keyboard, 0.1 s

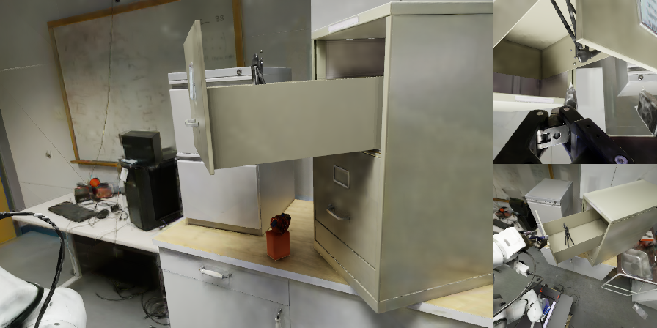R -105 -185 661, 47 53 71, -82 -3 57, 60. Camera 627, -2 25 97, 100 6 0

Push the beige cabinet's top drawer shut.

> a14 f14 w7 k1 e3 j1 x1
